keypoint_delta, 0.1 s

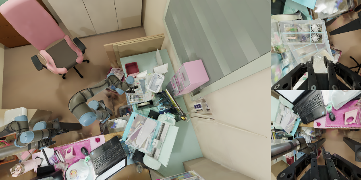R -604 1200 -41, 42 91 8, -86 42 -29, 22. L -37 1392 408, 0 100 0, -100 0 3, 41. Camera 1547, 0 96 27, 100 -1 0

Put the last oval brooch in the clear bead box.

R500500500496502499504498501 L499508500505501499496501499
